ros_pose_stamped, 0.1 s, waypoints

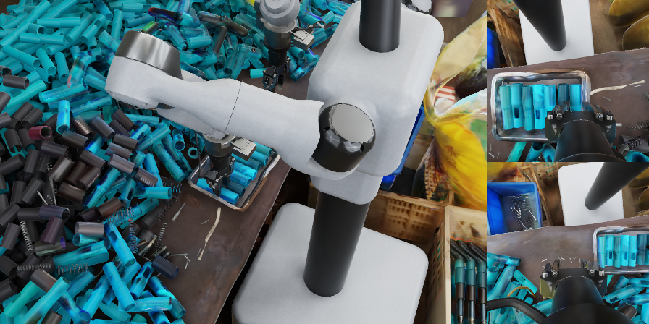R 275 -237 125, 0 -1 -100, 12 99 -1, 49. L 297 73 28, 0 0 -100, 10 99 0, 30. Camera -105 830 1217, 26 -57 -78, -91 -41 0
right_pose: {position: {x: 0.2752, y: -0.2371, z: 0.1246}, orientation: {x: -0.059, y: -0.998, z: 0.003, w: 0.000}}
right_gripper: {position: 0.0490}
left_pose: {position: {x: 0.2973, y: 0.0735, z: 0.0276}, orientation: {x: 0.051, y: 0.999, z: -0.001, w: 0.000}}
left_gripper: {position: 0.0295}

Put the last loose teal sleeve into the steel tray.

right_pose: {position: {x: 0.2749, y: -0.2379, z: 0.1256}, orientation: {x: -0.054, y: -0.999, z: 0.002, w: 0.000}}
right_gripper: {position: 0.0502}
left_pose: {position: {x: 0.2967, y: 0.0716, z: 0.0268}, orientation: {x: 0.052, y: 0.999, z: -0.002, w: -0.002}}
left_gripper: {position: 0.0426}
